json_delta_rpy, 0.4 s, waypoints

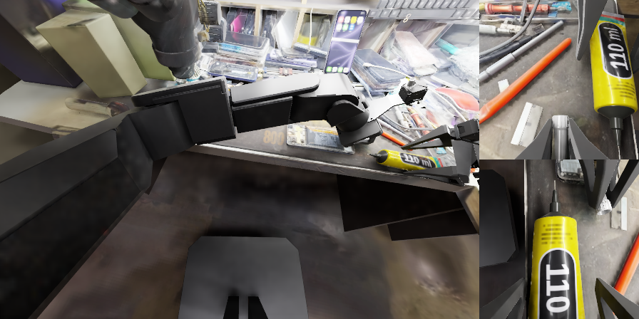R 403 -351 20, 29 52 -81, 96 -20 21, 59. L 459 -275 24, -3 -77 -64, -100 5 -1, 13. Base. Camera 219 25 324, 51 0 -86, 2 -100 0

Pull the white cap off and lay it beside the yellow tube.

{"right": {"position": {"x": -0.4, "y": 0.0, "z": -0.1}, "rotation": {"roll": -0.1, "pitch": 0.1, "yaw": 0.1}}, "left": {"position": {"x": 2.9, "y": -14.2, "z": -1.2}, "rotation": {"roll": -0.4, "pitch": 0.2, "yaw": 0.8}, "grip": 0.00}}
